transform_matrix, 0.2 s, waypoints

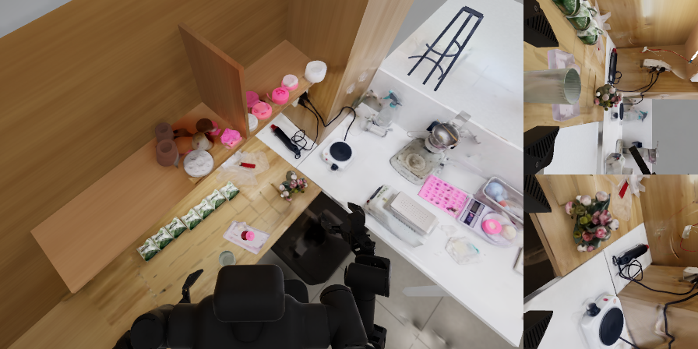R 389 -331 153, 79 24 -57, 33 -94 5, 108. L 140 152 110, 81 -57 -16, -58 -82 0, 92. Camera 64 -39 1214, 41 0 -91, -2 -100 -1
right matrix: 0.524 0.327 0.786 0.389 0.223 -0.944 0.244 -0.331 0.822 0.048 -0.568 0.153; gripper: 0.108
left matrix: 0.131 -0.578 0.805 0.140 -0.090 -0.816 -0.571 0.152 0.987 0.002 -0.160 0.110; gripper: 0.092

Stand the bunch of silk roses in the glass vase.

right matrix: 0.495 0.440 0.749 0.403 0.363 -0.888 0.282 -0.310 0.789 0.132 -0.600 0.147
left matrix: 0.131 -0.579 0.805 0.140 -0.091 -0.815 -0.572 0.152 0.987 0.001 -0.159 0.110
